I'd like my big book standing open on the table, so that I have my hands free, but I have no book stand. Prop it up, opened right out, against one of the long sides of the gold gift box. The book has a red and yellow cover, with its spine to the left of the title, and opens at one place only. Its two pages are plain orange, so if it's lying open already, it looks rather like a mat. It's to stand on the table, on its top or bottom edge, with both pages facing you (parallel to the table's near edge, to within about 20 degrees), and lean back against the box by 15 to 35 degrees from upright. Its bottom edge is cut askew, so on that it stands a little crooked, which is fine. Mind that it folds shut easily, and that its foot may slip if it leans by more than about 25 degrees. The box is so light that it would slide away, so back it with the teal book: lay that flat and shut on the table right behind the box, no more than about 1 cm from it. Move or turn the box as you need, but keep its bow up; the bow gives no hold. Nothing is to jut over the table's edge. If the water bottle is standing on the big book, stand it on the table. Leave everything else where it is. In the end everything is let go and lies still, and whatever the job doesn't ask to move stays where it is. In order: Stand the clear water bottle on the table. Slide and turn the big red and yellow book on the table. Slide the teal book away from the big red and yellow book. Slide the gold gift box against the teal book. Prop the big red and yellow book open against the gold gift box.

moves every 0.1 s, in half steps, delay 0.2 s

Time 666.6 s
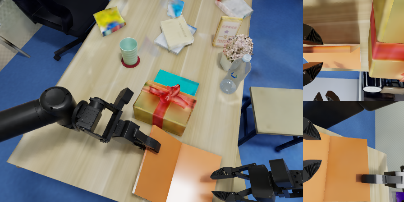C562 R546654263416554500509513599036e626585190 L505662290574563477560422481033e387610272

R554510485498502499506 L490510502500500502493
R542508488 L492508502
R533508490 L492506502
R529506491 L494506501500498502489
R523506493 L494506501500498502489
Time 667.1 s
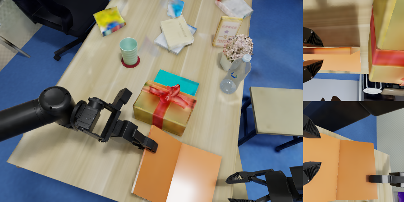C562 R557655259416554499508514599043e625585184 L503664290574564477561423481024e386610271

R519506494 L496506501500500502491
R517506494 L496504499
R517506494 L496504501
R517506494 L496504501
R513506495 L496504501
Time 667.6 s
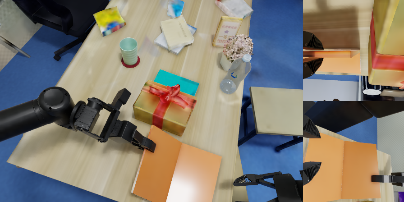C562 R561655258416554499508514599043e625585182 L502665291573564477561423481014e386609271

R505504497 L496504501500500500487
R501504498 L496504501500500500487
R501504498 L498502500500500500491
R501504498 L498502500500500502491
R501504498 L498502500500500502491
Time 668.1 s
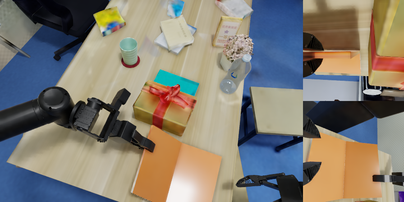C562 R563656257416554500509514599043e625585181 L502665291573564477561423481010e386609271

hold
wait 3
R500502500492508510506 L492496494507500488491
R500502500484514520506 L485490487515502476491
R500506500481516523507 L479488482518502471491
R500506500481516523500 L480488484518504471491
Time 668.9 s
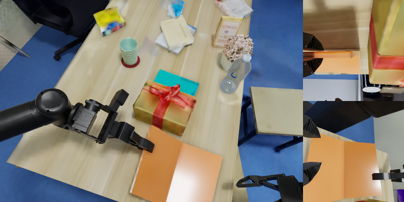C562 R563656257415552500511517598044e625585181 L501665291575563478559422479010e385608270

R500506500481518523500 L482492484516504472491
R500506500481518523500 L482494486514506472491
R500506498483516523500 L484494485516506472491
R500506498483516523500 L486494483516506472491
R500506500481516525506 L488494482516508474491
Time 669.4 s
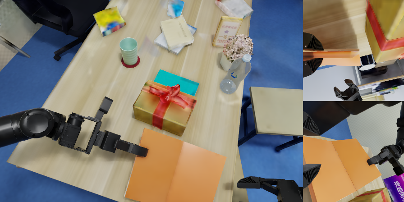C562 R563657258405532508521538590051e625587183 L496662287590541484533413463010e376600261

R500506500481516525506 L490494484516510474491
R500508500481516523506 L490492482519510475491
R500506498481516523500 L489492480519508475491
R498506499481516523500 L489490480522508479491
R498506500481516523500 L489488478524508480491
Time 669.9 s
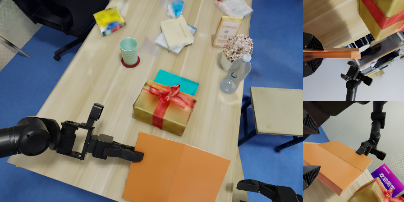C562 R563658258403513519523557579057e625589186 L494659283596521482508416446010e374598258

R486504503486512518500 L491486478526510480491
R473504508491508512500 L491486478524510480491
R460500511496504507500 L495492487514504489491
R456500512 L497498495
R461496511
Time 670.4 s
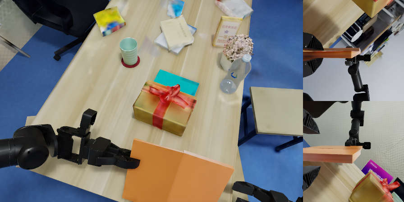C562 R561659259404501529522570568058e625591187 L491656279597509477490429431010e373599256

R477496507
R481498506500500500494
R479498507500500500494
R479496505502500501495
R483498506
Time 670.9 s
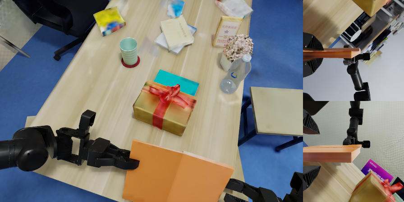C562 R553659261405501530522571567056e625592190 L491656278597508478489430430010e373599256

R485500506
R482498504
R488498503e499506496
R490498502500498500460
R493498506500500500460
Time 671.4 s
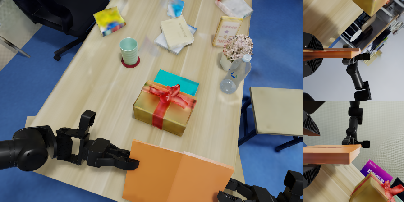C562 R549659262405501530522571567053e625593192 L491656278597508478489430429010e373599256

R495496505500500500460
R494494501500500502475
R496494501502500501483
R496494501502500501483
R496494501500500502483
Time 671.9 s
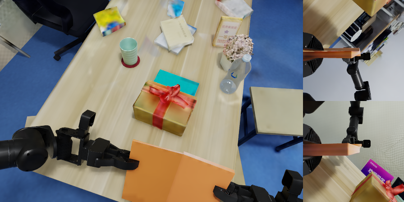C562 R548660263405501530522571567018e625594191 L491656278597508477489430429010e373598256

R497494503
R497494503
R496496501
R496496501
R496496501
R496496501
R496496501
R491478490514498497490 L498486490511504493491
R488458476525498494490 L494470481524508486491
R484456491529500493490 L491466498526508488491
R481462515528502496490 L490468521524508490491
R478470540524502497490 L488470546521508493491
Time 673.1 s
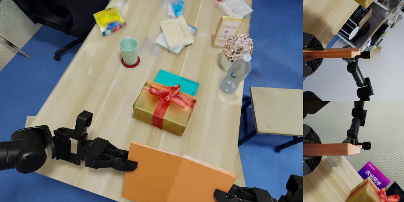C562 R547655260405501530524562574018e625593188 L490653276597505475483438423010e373598256

R478476554520504499490 L488474562519506495491
R484482547516502500490 L491480551516504498491
R485484549515502501490 L494480553514504499491
R482486556514504499490 L490482562514504499491
R484486553514504499490 L491482558514504499491
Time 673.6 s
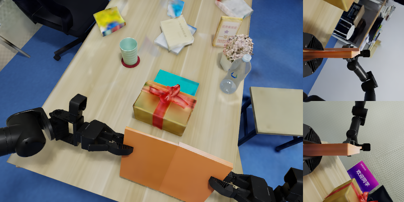C562 R543650270406498533528548583018e625594193 L487646288595505471477452415010e374598258

R484490553513502501490 L493486557513504501491
R483494559511502502490 L491488566511504502491
R483494551510502500490e491524531 L492490555508504500491
R485498551508502500490e489526531 L493492557506504501491
R483502559507504503490 L490496564507504503491
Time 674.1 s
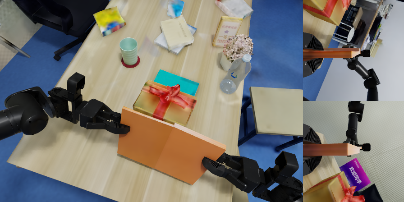C562 R540648283407494536531540586018e623599203 L484643303594508468474461412010e377602261

R485500551507504503490 L492494555507502503491
R487500550505502503490 L494496555
R486502553505502503490 L495498559504502501491e533536525
R487500550506502501490 L494496555e532532523
R491500541 L498496546504502501491
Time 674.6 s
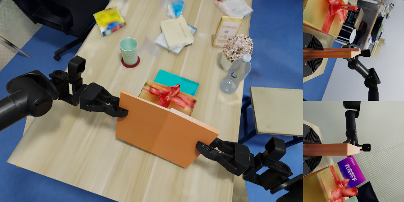C562 R536649296408491538533537587018e620604212 L481642317593512465472464411010e382608267

R494502534504502501490 L498498537
R495502530e487518515 L499498533
R495502524 L500502527
R498500517 L502500518502500500491
R499500515 L503502514
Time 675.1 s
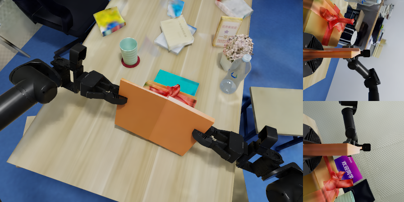C562 R535650304409490539534535587018e617608218 L480642326593513465471466411010e388613272

R501502514 L505504513
R501504514 L506506515
R501504514 L506504515
R501504514 L506504515
R500502508 L504502509
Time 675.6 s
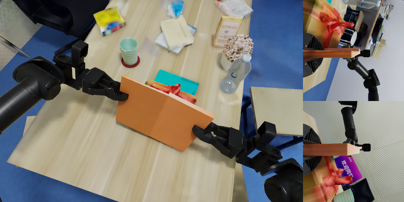C562 R535651308409490539534534588018e615609220 L481643330593513464470467411010e391614274

R499500504 L503502503
hold
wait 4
R498506499 L502506500
R498510499 L501512498
R495514497 L499516496
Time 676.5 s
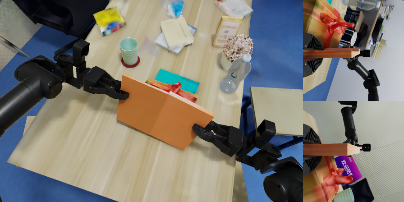C562 R536651310409490539534534588018e615610221 L481643331593513464470467411010e393615275

R495514495 L499516496
R497516495 L501516496
R497516495 L501516496
R497514495 L501516496
R500500500 L500500500
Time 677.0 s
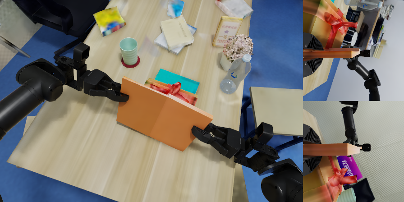C562 R535654309409489539534534588018e614611222 L481646330593513464470467410010e393616275

R500500500500500500490 L500500500
R502500500 L498500500
hold
hold
hold
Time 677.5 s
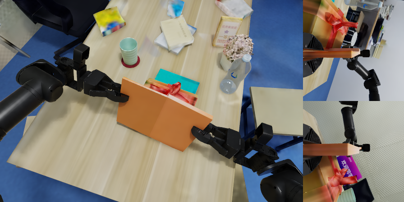C562 R535654309409489539534534588018e613612222 L481646330593513465470467410010e393616274

R502502500500500500508 L498500500502500500514
L498502500502500500506
hold
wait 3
R500500500500500500514 L500502500500500500514
R500500500500500500512 L500500500500500500514
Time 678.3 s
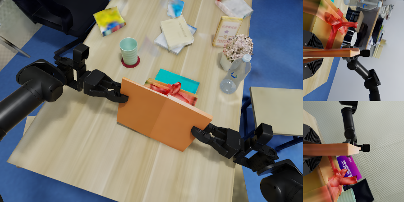C562 R535654308409489539533534588018e613612222 L481646330593513465470468410016e393616274

R502500500500500500509 L500500500500500500511
R500500500 L500500500500500500505
R500500502
hold
hold
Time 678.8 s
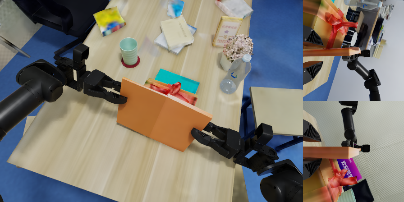C562 R535654308409488539533534588029e613612222 L480646330593513465470468410029e393616274

hold
R504500499500500500515 L496498501500500500515
R509502496500500500515 L493498504500500500515
R528504487500500500518 L472496511500500500519
R545506481500500500511 L455494519500500500512
R555504473500502498519 L443486521500498500519
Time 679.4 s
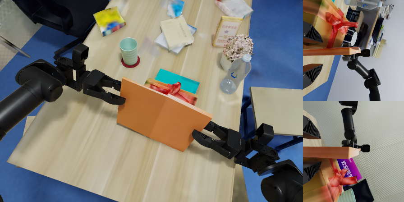C562 R536654308409488539533534588040e613612222 L480646330592513464470468410040e393616274

R554498467500502498515 L439478518500498500515
R551486453500500500534 L434466507502498500534
R545478444500500500527 L436458497502498500528
R531480456500500500527 L453468491500500500528
R518484471500498500515 L472480492500500500516
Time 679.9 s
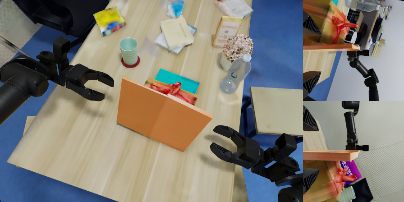C562 R548653301409489539534534588067e618608214 L466642333593512464470467410067e390613274

R505490486500498500508e504500481 L488492494500500500508
R501498496e501504487 L496496499
hold
hold
hold
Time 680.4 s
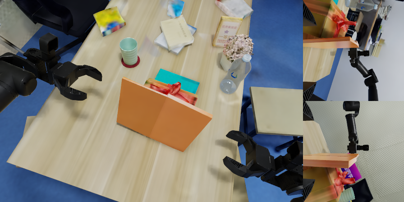C562 R553650294409489539534534588095e621606206 L459638332593513465470467410095e386609271

hold
hold
hold
hold
hold
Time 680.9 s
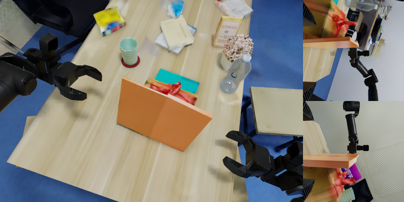C562 R553650294409489539534534588095e621606206 L459638332593513465470467410095e386609271

hold
hold
hold
hold
hold
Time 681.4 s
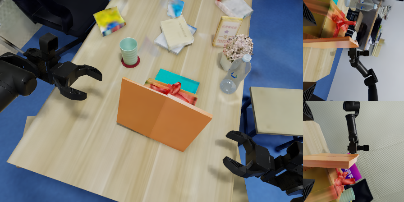C562 R553650294409489539534534588095e621606206 L459637332593513465470468410095e386609271

done
